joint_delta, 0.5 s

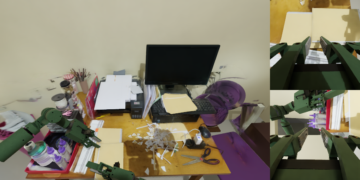R joints 103 -99 17 66 8 4 -90, 356 207 139, 32 94 -13, -1 -14 -99, 41. L joints -113 -72 126 -87 -53 77 55, 525 231 43, 3 -53 -85, -100 -6 1, 29. Torso joints 221. Base. Camera 110 0 802, 78 0 -63, 0 -100 0

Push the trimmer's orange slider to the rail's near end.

R561625295521830742314501 L500500500500500500500501 B500500500
